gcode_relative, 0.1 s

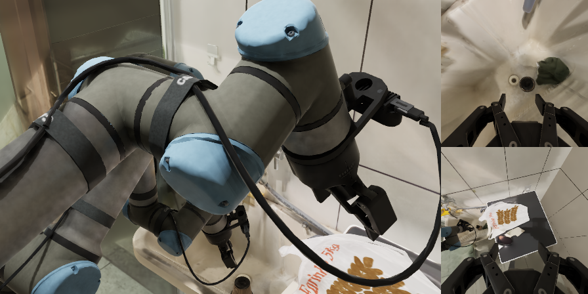R 370 -282 771, 49 1 -87, 1 -100 0, 87. L 566 272 163, 38 4 -93, -37 -91 -19, 68. Camera -40 -605 1163, 47 72 -51, 84 -54 0

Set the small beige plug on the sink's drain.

T1 G91 G1 X0.0 Y0.0 Z0.0 A0.0 B0.0 C0.0 S87.6
T2 G91 G1 X-0.4 Y9.0 Z22.0 A0.7 B-0.8 C3.0 S67.7
